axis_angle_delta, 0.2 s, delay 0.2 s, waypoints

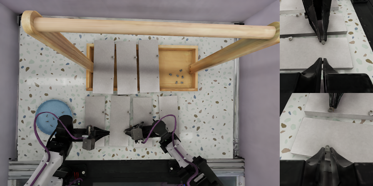R 193 0 35, -10 97 -24, 99 10 -2, 9. L 198 94 73, -7 -98 -18, -100 7 2, 4. Camera 378 -20 900, 1 -6 -100, -2 -100 5

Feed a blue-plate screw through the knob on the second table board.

right position: 0.0 0.0 1.2; rotation: -0.76 -0.13 -0.64 0.4; gripper: 0.5
left position: -0.1 0.0 0.0; rotation: 0.51 0.75 0.43 0.7; gripper: 0.0
